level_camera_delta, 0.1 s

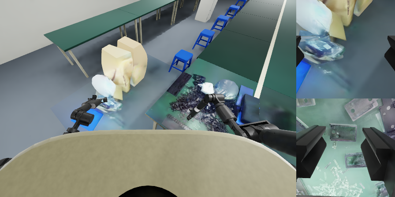R 404 911 368, -1 100 -1, 83 1 56, 37. L -417 749 487, -3 66 75, 100 3 1, 78. Base. Camera 936, 0 84 54, 100 0 0

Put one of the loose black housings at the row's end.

R499503500500500500502 L500500500 B500500500
